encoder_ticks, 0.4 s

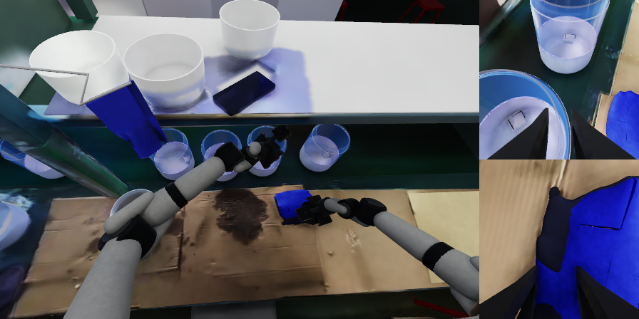R joints -36 77 -61 -100 0 -14 -52, 337 -265 30, -7 42 -91, 97 25 4, 34. L joints -46 12 -51 -87 36 37 -18, 534 -162 197, 32 -76 -57, -92 -39 0, 20. Camera 183 22 778, 48 -6 -87, -4 -100 5
1638,2919,1352,907,2052,1892,1459,34,1526,2180,1467,1061,2462,2464,1841,20

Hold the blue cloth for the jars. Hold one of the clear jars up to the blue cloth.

1640,2923,1344,904,2051,1898,1455,0,1524,2179,1468,1062,2462,2465,1837,0
